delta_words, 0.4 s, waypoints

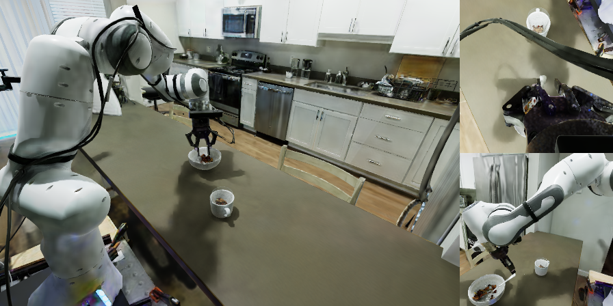R -103 476 847, 10 91 -40, -95 -4 -32, 40. Camera 617, 1 49 87, 100 -2 0

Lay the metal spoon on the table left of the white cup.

R down 2 away 14 tipnear 1 cw 1 tipright 3 close 1
